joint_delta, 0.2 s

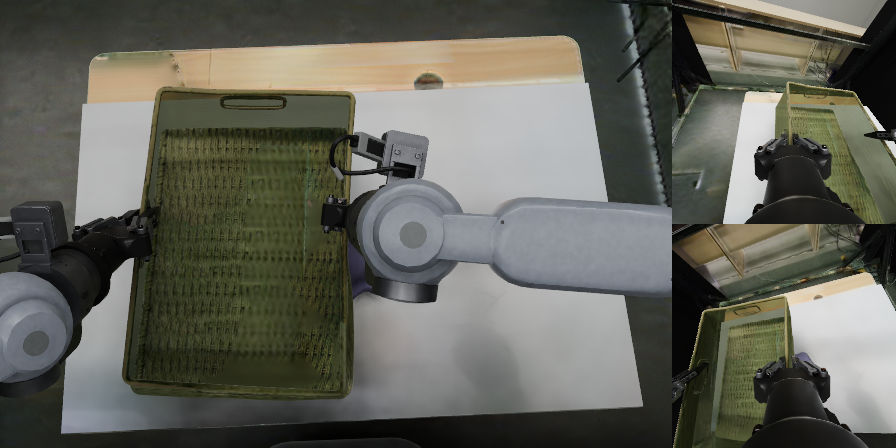R joints 9 55 -62 116 138 4 69, 432 -11 185, 39 16 -91, -10 -97 -21, 14. L joints 1 -10 64 -126 -105 9 -35, 441 229 191, 62 -23 -75, -10 -97 22, 11. Camera 117 15 1088, 32 -1 -95, -4 -100 0

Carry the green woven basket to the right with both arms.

R503440500515503466474486 L499443497492486483440489
